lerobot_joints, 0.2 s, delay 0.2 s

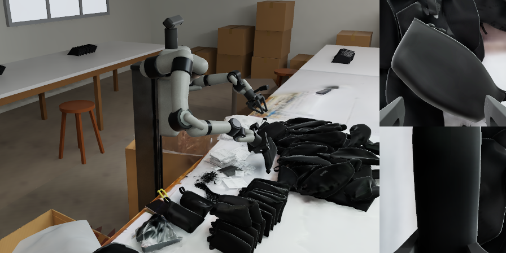R joints -15 38 -53 -110 -24 25 -18, 496 12 93, 54 53 -65, 80 -10 59, 26. L joints 33 54 39 -144 61 57 -5, 448 297 197, 69 -24 -68, -26 -96 7, 58. Torso joints 679. Base. Camera 592 -1799 861, -24 91 -34, 97 26 0
{"right_j1.pos": -14.8, "right_j2.pos": 38.1, "right_j3.pos": -53.5, "right_j4.pos": -109.5, "right_j5.pos": -24.4, "right_j6.pos": 24.5, "right_j7.pos": -18.3, "right_grip.pos": 29, "left_j1.pos": 33.3, "left_j2.pos": 54.0, "left_j3.pos": 39.5, "left_j4.pos": -143.5, "left_j5.pos": 61.1, "left_j6.pos": 57.0, "left_j7.pos": -5.3, "left_grip.pos": 65, "t1.pos": 678.9, "forward.pos": 0.0, "left.pos": 0.0, "turn_left.pos": 0.0}

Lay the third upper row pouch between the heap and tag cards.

{"right_j1.pos": -13.8, "right_j2.pos": 36.0, "right_j3.pos": -53.4, "right_j4.pos": -105.1, "right_j5.pos": -25.7, "right_j6.pos": 21.9, "right_j7.pos": -17.4, "right_grip.pos": 0, "left_j1.pos": 33.3, "left_j2.pos": 54.0, "left_j3.pos": 39.5, "left_j4.pos": -143.5, "left_j5.pos": 61.1, "left_j6.pos": 57.0, "left_j7.pos": -5.3, "left_grip.pos": 66, "t1.pos": 678.9, "forward.pos": 0.0, "left.pos": 0.0, "turn_left.pos": 0.0}
